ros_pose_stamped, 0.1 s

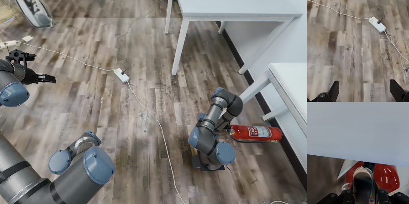R 283 -814 64, -32 -90 -29, -3 -30 95, 30. L 374 512 715, 47 1 -88, 0 -100 -1, 87. Camera -105 -12 1277, 51 -6 -86, -6 -100 3
right_pose: {position: {x: 0.2832, y: -0.8139, z: 0.0635}, orientation: {x: 0.796, y: -0.107, z: -0.125, w: 0.583}}
right_gripper: {position: 0.0302}
left_pose: {position: {x: 0.3741, y: 0.5123, z: 0.7155}, orientation: {x: -0.970, y: 0.002, z: -0.244, w: 0.006}}
left_gripper: {position: 0.0873}

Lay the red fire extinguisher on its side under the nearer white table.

right_pose: {position: {x: 0.2833, y: -0.8141, z: 0.0524}, orientation: {x: 0.800, y: -0.102, z: -0.125, w: 0.578}}
right_gripper: {position: 0.0001}
